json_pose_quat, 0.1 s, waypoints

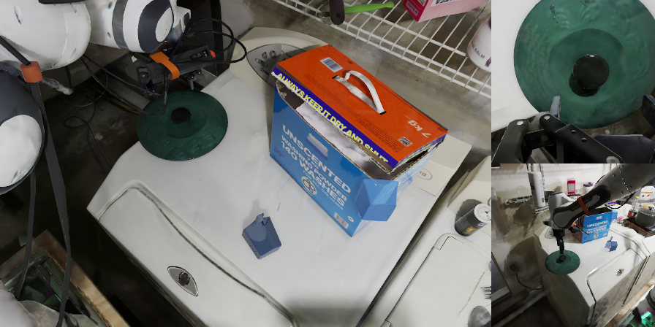R 543 236 106, -1 0 -100, -94 35 1, 88. Camera 195 -335 801, 39 36 -85, 68 -73 0
{"arm": {"position": [0.543, 0.236, 0.106], "rotation": [0.003, 0.571, -0.821, -0.004], "gripper": 0.088}}

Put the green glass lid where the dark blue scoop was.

{"arm": {"position": [0.549, 0.229, 0.083], "rotation": [0.004, 0.568, -0.823, -0.001]}}
